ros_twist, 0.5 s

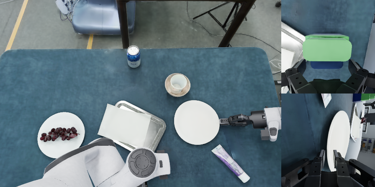R 474 -392 32, 3 88 -48, 2 48 88, 19. L 271 -29 55, -1 0 -100, -99 -10 1, 85. Camera 250 -28 882, 38 2 -92, 2 -100 -1

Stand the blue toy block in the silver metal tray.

right_twist: {linear: {x: -0.028, y: -0.039, z: 0.089}, angular: {x: -0.55, y: -0.18, z: 0.35}}
right_gripper: {position: 0.059}
left_twist: {linear: {x: -0.001, y: -0.001, z: -0.024}, angular: {x: 0.01, y: -0.01, z: 0.00}}
left_gripper: {position: 0.041}
